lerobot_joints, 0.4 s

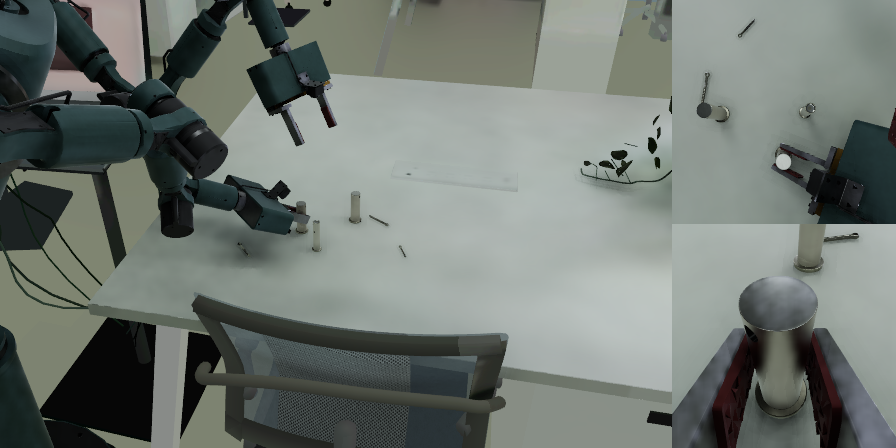R joints 1 130 99 46 36 -54 -38, 486 103 39, 84 19 -50, 22 -97 0, 19. L joints -156 -128 111 -93 6 115 22, 511 74 234, 28 -41 -87, -83 -56 0, 86. Camera 181 -1015 754, 27 80 -54, 95 -32 0
{"right_j1.pos": 0.8, "right_j2.pos": 129.6, "right_j3.pos": 99.3, "right_j4.pos": 46.0, "right_j5.pos": 36.0, "right_j6.pos": -53.9, "right_j7.pos": -38.2, "right_grip.pos": 22, "left_j1.pos": -155.9, "left_j2.pos": -128.4, "left_j3.pos": 111.1, "left_j4.pos": -93.5, "left_j5.pos": 5.8, "left_j6.pos": 114.7, "left_j7.pos": 22.1, "left_grip.pos": 100}

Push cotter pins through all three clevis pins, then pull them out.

{"right_j1.pos": 3.0, "right_j2.pos": 129.7, "right_j3.pos": 100.3, "right_j4.pos": 48.4, "right_j5.pos": 36.2, "right_j6.pos": -54.6, "right_j7.pos": -37.7, "right_grip.pos": 0, "left_j1.pos": -155.9, "left_j2.pos": -128.4, "left_j3.pos": 111.1, "left_j4.pos": -93.5, "left_j5.pos": 5.8, "left_j6.pos": 114.7, "left_j7.pos": 22.1, "left_grip.pos": 100}
